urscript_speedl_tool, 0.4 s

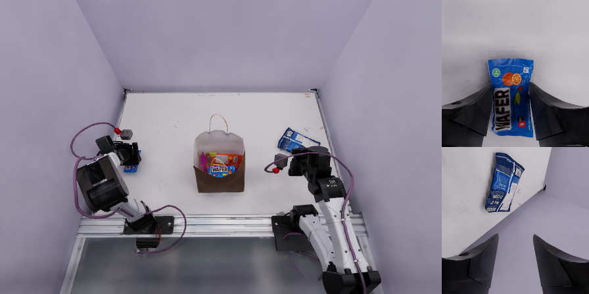R 344 769 394, 0 65 76, 0 -76 65, 55. L -416 943 468, 5 77 64, 100 -4 -3, 55. Camera 969, 0 87 49, 100 -1 0

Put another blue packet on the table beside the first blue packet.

speedl(in_tool([0.000, 0.000, 0.000, 0.00, 0.00, 0.00]), a=5) # right
rq_move(96) # right
speedl(in_tool([0.007, -0.001, -0.003, 0.00, 0.01, 0.02]), a=5) # left
rq_move(34) # left
